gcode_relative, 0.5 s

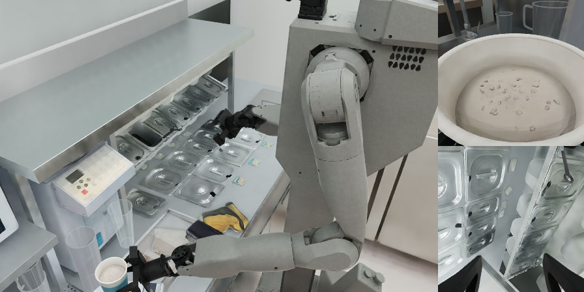R 430 -161 283, 73 -33 -60, 66 13 74, 58. L 485 515 124, 81 52 -25, 54 -84 -1, 77. Camera -34 1020 1061, 30 -77 -56, -93 -36 0

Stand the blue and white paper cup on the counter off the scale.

T1 G91 G1 X0.0 Y0.0 Z0.0 A0.0 B0.0 C0.0 S59.7
T2 G91 G1 X-0.6 Y-0.5 Z-1.8 A0.0 B0.0 C0.0 S74.6
